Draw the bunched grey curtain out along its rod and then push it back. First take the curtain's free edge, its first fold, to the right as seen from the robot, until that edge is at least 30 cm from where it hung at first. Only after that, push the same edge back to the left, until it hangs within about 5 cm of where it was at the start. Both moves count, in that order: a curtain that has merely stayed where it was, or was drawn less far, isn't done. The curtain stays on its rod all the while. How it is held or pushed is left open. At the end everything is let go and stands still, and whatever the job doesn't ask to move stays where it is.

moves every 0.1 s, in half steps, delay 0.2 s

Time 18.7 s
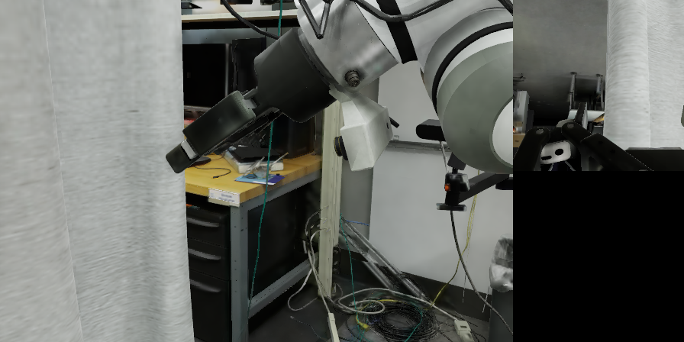C514 R477528373424559528465500406087e634468338

R484498507
R482500508
R484498507502500502500
R484498507
R486500507
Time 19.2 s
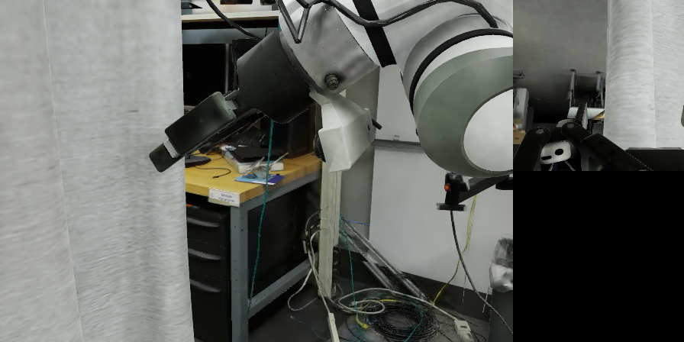C514 R473528375424558528465500406087e629467338

R487500505
R493498503500502500460
R498498502502502500460
R502498500502500500460
R502498502500500500460
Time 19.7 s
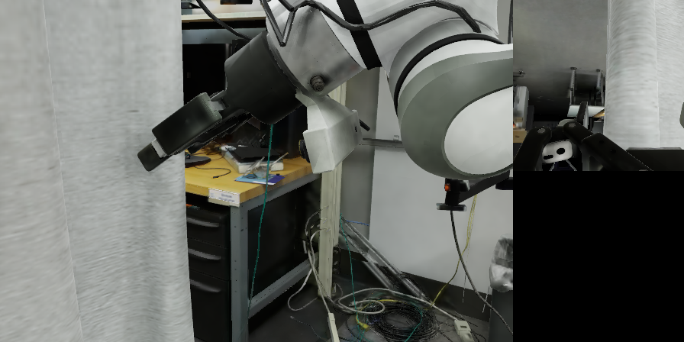C514 R471528375423558529465500406080e626466338

R502498502500500500460
R500500500500500500460
R499500496500500500460
R499500496500500500460
R499500496500500500460
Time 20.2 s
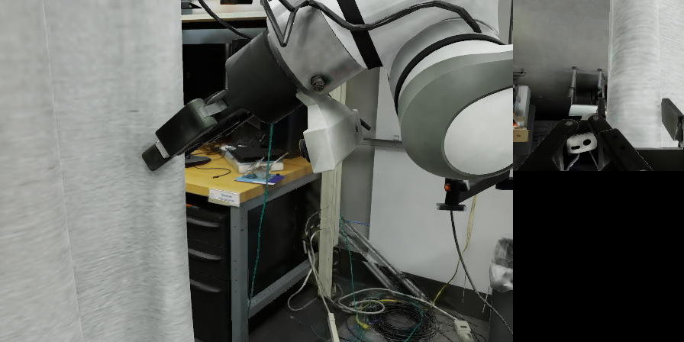C514 R471527376423557529464500407054e627466338

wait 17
R510500512
R521500527
R536500551
R545500565
R539500556
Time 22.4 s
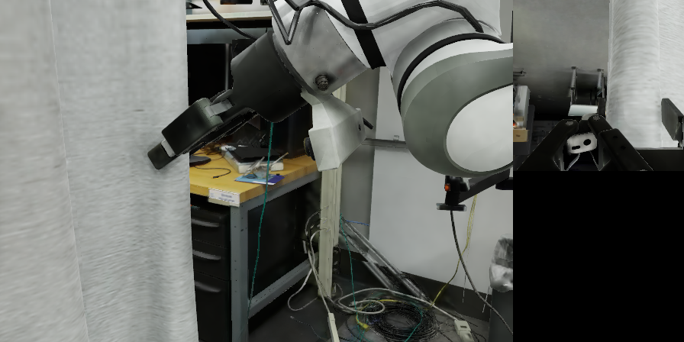C514 R474527380423557529465500406054e629466340

R537500553
R541500558
R547500568
R547500568
R545500565
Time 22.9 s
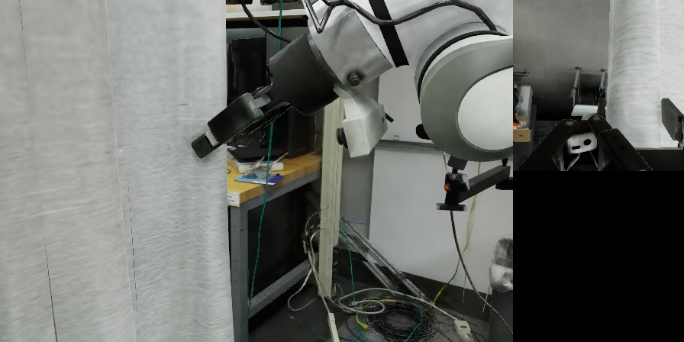C514 R484527394423557529464500407054e637467346

R545500565
R545500565
R545500565
R545500565
R545500567
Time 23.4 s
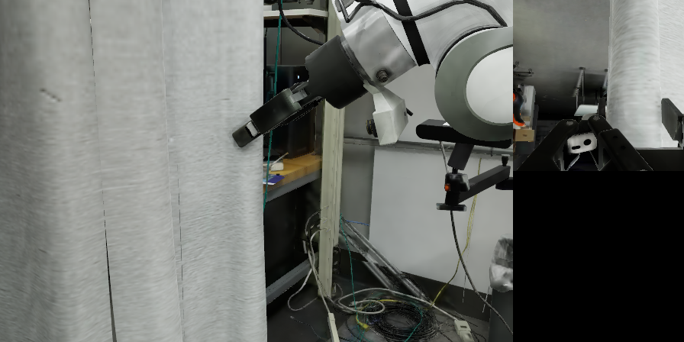C514 R495527409423557529464500407054e645469353

R545500565
R545500565
R543500565
R543500565
R543500565
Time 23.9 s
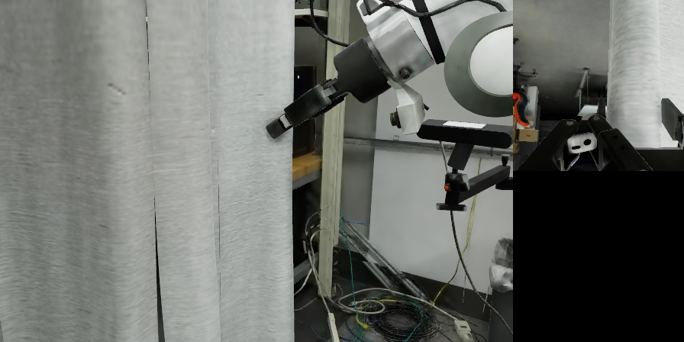C514 R504527423423557529464500407054e653472358

R542500562
R537500555
R531500546
R524500538
R518500531
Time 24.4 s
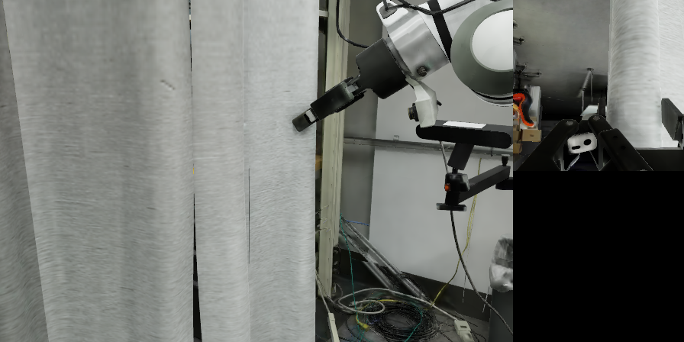C514 R515528438423557529464500407054e659477362

R515500526
R514500521
R512500521
R510500519
R510500519
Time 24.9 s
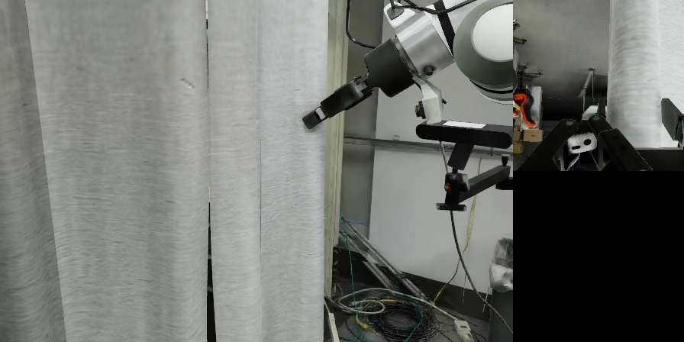C514 R519528443424557529464500407054e661478363

R510500519
R509500516
R506500511
R503500507
R501500506
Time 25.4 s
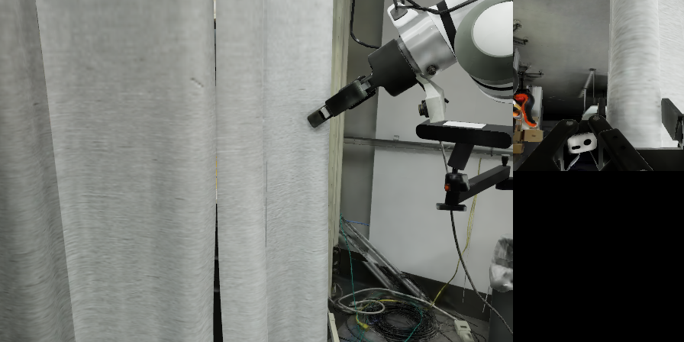C514 R520528446424557529464500407054e662479363

R501500506
R501500506
R501500506
R501500506
R501500506
R501500506
R501500506
R501500506
R501500506
R501500506
R492500492
R481500475
R465500453
R459500444
R467500456
R468500458
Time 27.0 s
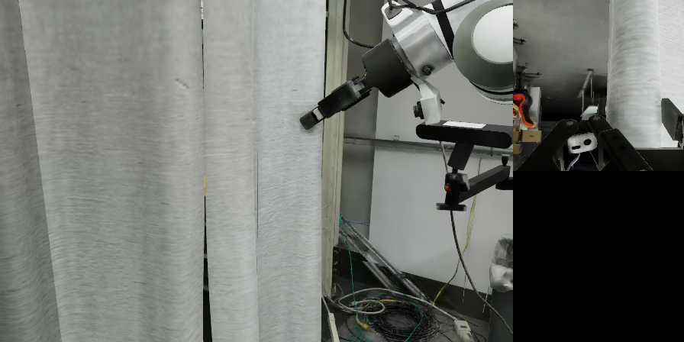C514 R514528438423557529465500406054e660477362

R465500453
R459500444
R459500444
R461500446
R461500446
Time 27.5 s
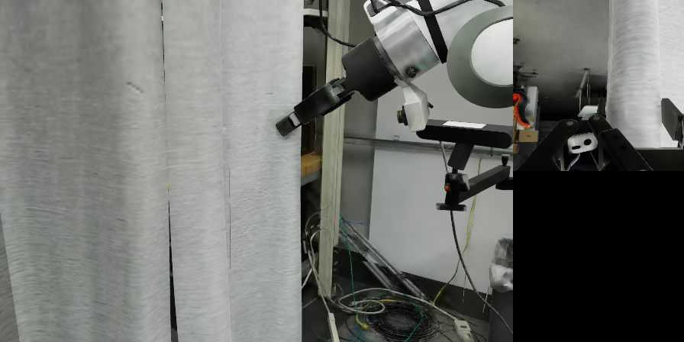C514 R505528424423557529465500406054e653473358

R461500446
R461500446
R461500446
R461500446
R461500446
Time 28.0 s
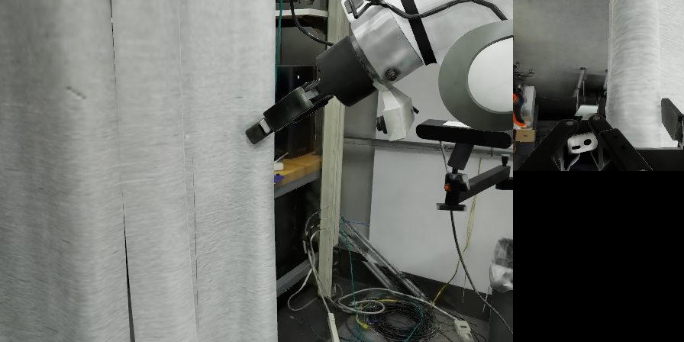C514 R494528409423557529465500406054e645469353

R461500446
R461500446
R461500444
R461500444
R463500447
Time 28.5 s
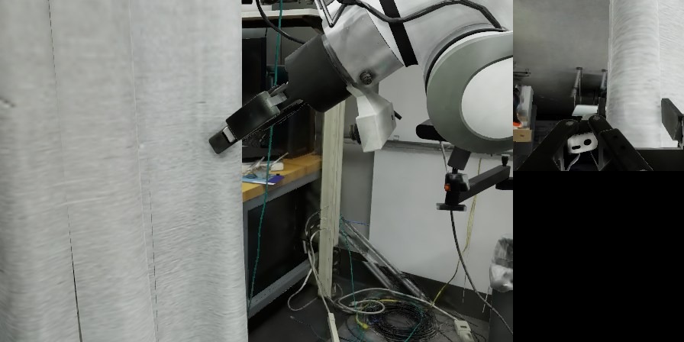C514 R484528394423557529465500406054e637467346

R469500456
R475500464
R480500471
R485500476
R486500481
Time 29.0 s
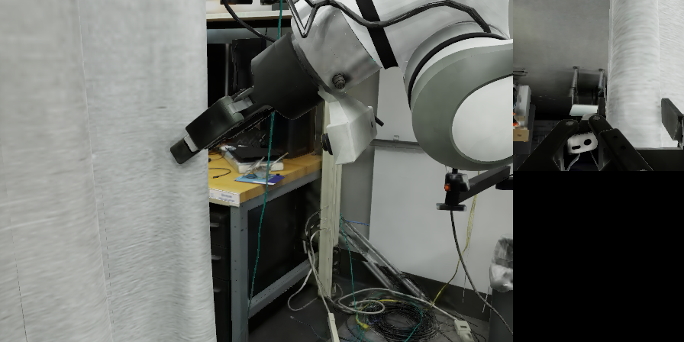C514 R477528383423557529465500406054e631466341

R489500485
R490500488
R492500490
R492500490
R492500490
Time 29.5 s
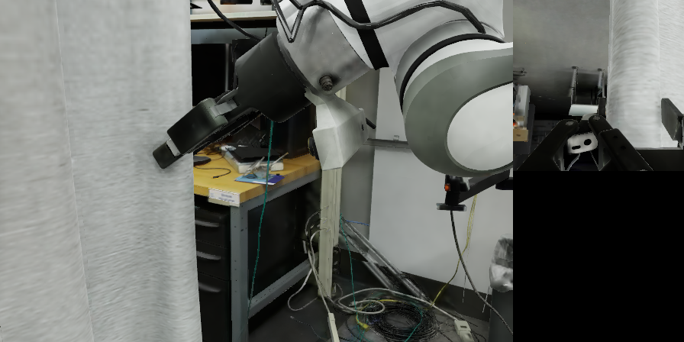C514 R473528378423557529465500406054e628466338

R494500490
R497500495
hold
hold
hold
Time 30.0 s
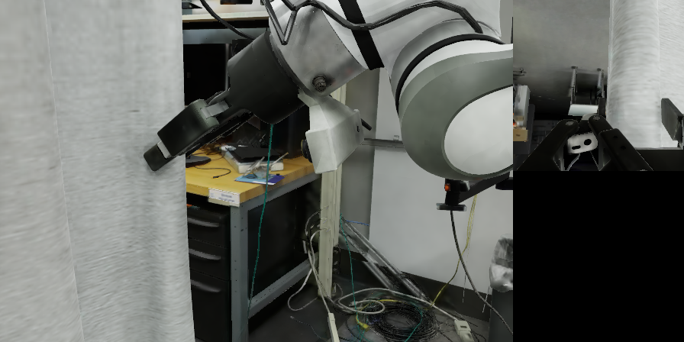C514 R472528376423557529465500407054e627466337

R502500500500500500534
R502498500500500500534
R511492498500500500534
R519486498500500500527
R539474490500500500518
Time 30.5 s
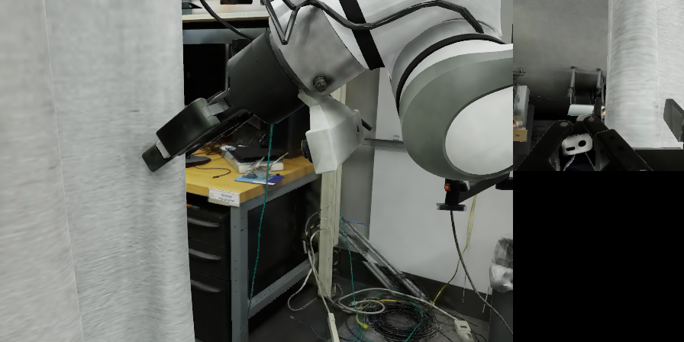C514 R472527376423557529465500406069e630467337

R550466484500500500510
R562458481
R562458481
R550466486
R539474490
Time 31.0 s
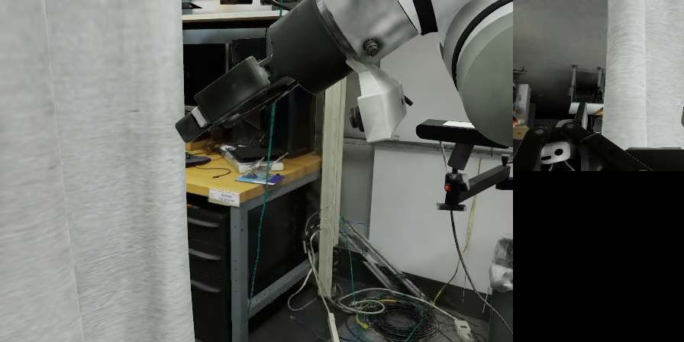C514 R483519372423557529464500407087e642472336

R519490498
R505498503
R499502506
R499498506
R499498504
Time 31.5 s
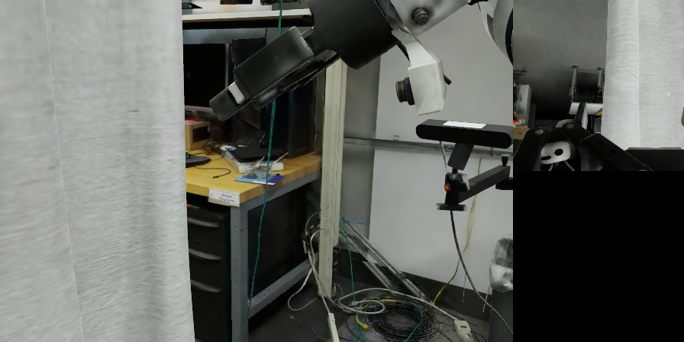C514 R489515369423557529464500407087e652478337

R499498504
hold
hold
hold
hold
